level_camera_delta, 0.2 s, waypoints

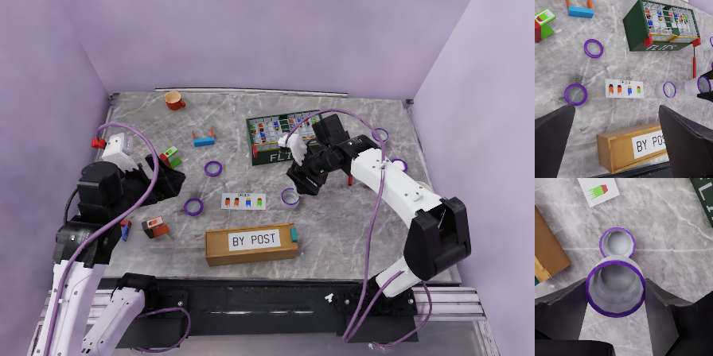R 119 811 467, -53 82 21, 37 0 93, 57. L -222 679 392, 27 42 87, 88 -46 -5, 87. Camera 965, 2 86 51, 100 -2 0

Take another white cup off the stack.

R544445491500505501458 L500500500
